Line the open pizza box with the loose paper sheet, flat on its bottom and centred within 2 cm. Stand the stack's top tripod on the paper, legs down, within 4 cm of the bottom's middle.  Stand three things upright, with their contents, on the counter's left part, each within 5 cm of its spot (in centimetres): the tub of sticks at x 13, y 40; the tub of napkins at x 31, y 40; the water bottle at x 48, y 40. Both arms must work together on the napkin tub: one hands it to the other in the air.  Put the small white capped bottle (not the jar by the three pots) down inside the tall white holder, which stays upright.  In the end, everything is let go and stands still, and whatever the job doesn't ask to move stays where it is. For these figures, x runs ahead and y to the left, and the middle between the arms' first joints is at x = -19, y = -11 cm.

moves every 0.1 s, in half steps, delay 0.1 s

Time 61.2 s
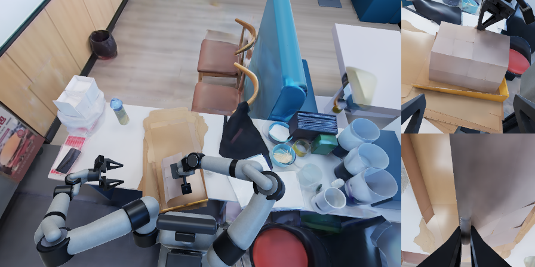C560 R484757347495597525402501479008e557669300 L415741339593533518527475407090e399678261

R536552500
R534552502
R532552502
R532554502
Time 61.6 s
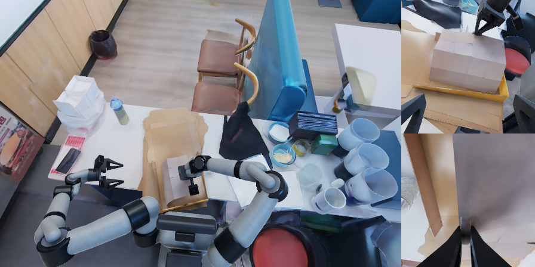C560 R492767348495597525402501478008e560673301 L415741339593533518527475407090e399678261

R530556502
R528556502
R526558503
R526558505
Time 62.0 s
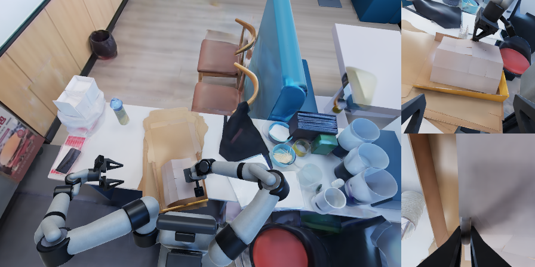C560 R497777349495597524402501478008e563677303 L415741339593533518527475407090e399678261

R520556503
R514548499
R508540498
R504526496
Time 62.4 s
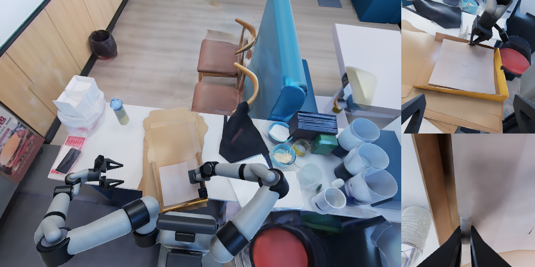C560 R501786350495597525402500479008e564681306 L415741339593533518527475407090e399678261

R502524498
R502524498
R502526496
R502522496
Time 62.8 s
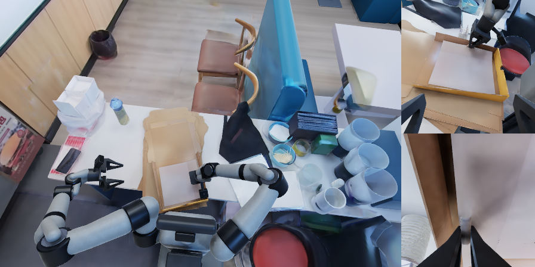C560 R502789350495597524402500479008e564683308 L415741339593533518527475407090e399678261

R500518498
R502518496
R502518496
R502518496
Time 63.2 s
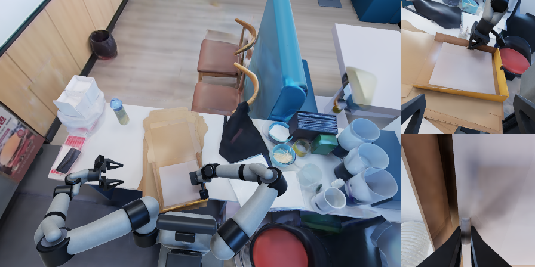C560 R503791350495597524402500479008e564685309 L415741339593533518527475407090e399678261

R500514496
R498510496
R498508498
R498506496
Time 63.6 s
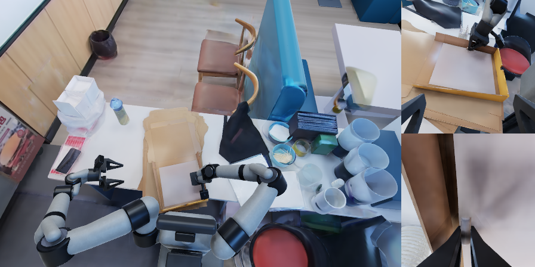C560 R503792350495597524402500479008e564685309 L415741339593533518527475407090e399678261

R498506496
R498506496
R498506496
hold
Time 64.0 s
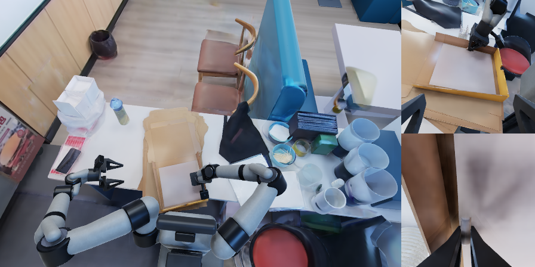C560 R503793350494597524402500478008e564686309 L415741339593533518527475407090e399678261

hold
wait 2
R502500500500498500514
R502500500500498500508
R500500500500500500506
